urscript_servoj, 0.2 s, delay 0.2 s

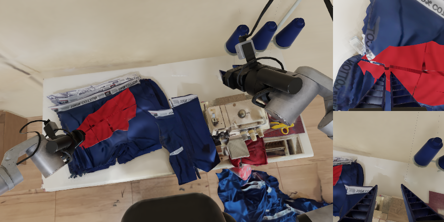R joints -84 -99 68 -117 -84 47 -54, 484 -275 321, 67 21 -71, 26 -97 -4, 49. L joints -64 87 -87 -115 60 42 -8, 366 317 57, 33 -2 -94, 56 -80 22, 10. Camera 189 -27 978, 26 -4 -96, -14 -99 0
servoj([-1.4644, -1.7300, 1.1786, -2.0486, -1.4680, 0.8173, -0.9406]) # right
rq_move(134) # right
servoj([-1.1226, 1.5132, -1.5229, -2.0045, 1.0490, 0.7383, -0.1357]) # left
rq_move(230) # left

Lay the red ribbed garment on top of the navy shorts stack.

rq_move(131) # right
servoj([-1.1200, 1.5118, -1.5257, -2.0026, 1.0523, 0.7356, -0.1343]) # left
rq_move(255) # left
